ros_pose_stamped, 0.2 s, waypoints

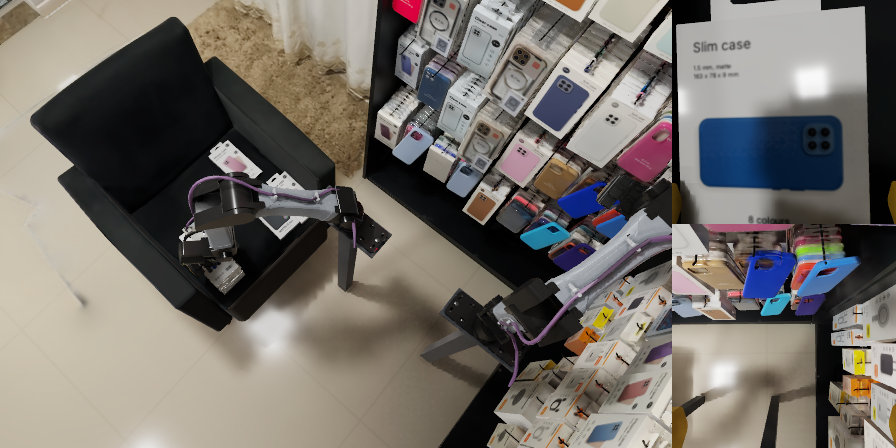R 279 -258 612, 47 -1 -88, 1 -100 2, 93. L -287 499 114, -8 45 -89, 99 -8 -14, 92. Camera -346 -40 1473, 26 22 -94, 65 -76 0
right_pose: {position: {x: 0.2788, y: -0.2576, z: 0.6124}, orientation: {x: 0.970, y: 0.007, z: 0.241, w: 0.007}}
right_gripper: {position: 0.0930}
left_pose: {position: {x: -0.2865, y: 0.4991, z: 0.1138}, orientation: {x: -0.725, y: -0.646, z: -0.122, w: 0.203}}
left_gripper: {position: 0.0916}

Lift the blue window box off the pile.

right_pose: {position: {x: 0.2788, y: -0.2575, z: 0.6125}, orientation: {x: 0.970, y: 0.007, z: 0.241, w: 0.007}}
left_pose: {position: {x: -0.2918, y: 0.4982, z: 0.1117}, orientation: {x: -0.722, y: -0.650, z: -0.140, w: 0.192}}
left_gripper: {position: 0.0930}
